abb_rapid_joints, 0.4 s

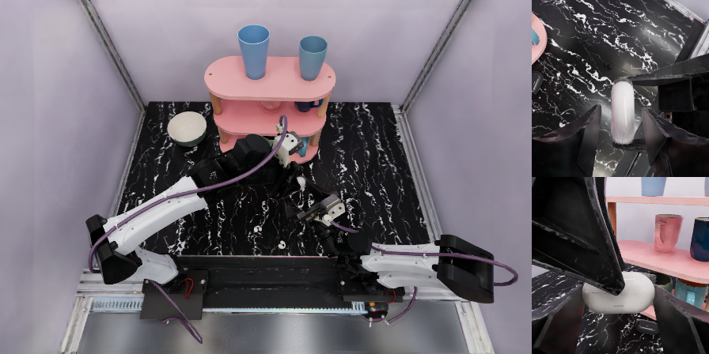R joints 69 61 13 75 34 -17, 199 -58 284, 77 50 39, 53 -85 2, 68. L joints -56 80 82 -32 8 -9, 209 -48 308, 38 -79 -49, -83 -52 20, 44. Camera -167 14 973, 50 1 -87, 1 -100 -1
T_ROB_R: MoveAbsJ [69.3,60.7,12.6,75.1,33.7,-16.6], vmax, fine, tool0;
T_ROB_R: g_MoveTo 68.3;
T_ROB_L: MoveAbsJ [-56.1,80.1,81.9,-31.7,8.0,-9.1], vmax, fine, tool0;
T_ROB_L: g_MoveTo 44.2;

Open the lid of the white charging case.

T_ROB_R: g_MoveTo 27.8;
T_ROB_L: MoveAbsJ [-56.6,78.9,79.6,-28.9,7.4,-9.6], vmax, fine, tool0;
T_ROB_L: g_MoveTo 44.3;
